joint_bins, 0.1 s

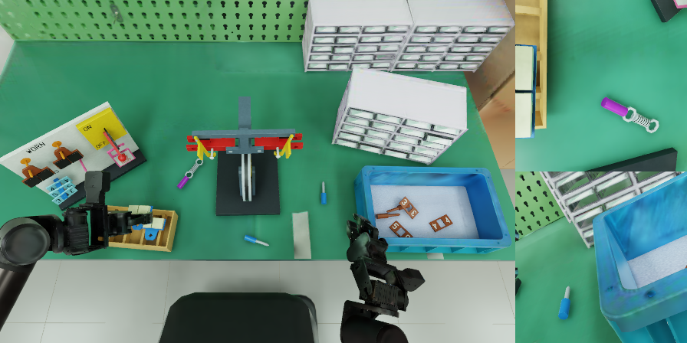R joints 36 -9 -1 -139 -119 -20 -38, 389 -266 166, 87 6 -48, -46 42 -78, 20. L joints 6 59 2 -112 103 64 33, 402 312 126, 43 -29 -85, -11 -96 27, 70. Camera 138 -19 990, 43 1 -90, 2 -100 0

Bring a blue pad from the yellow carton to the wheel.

137 137 129 127 103 137 144 49 134 118 130 122 122 120 117 71
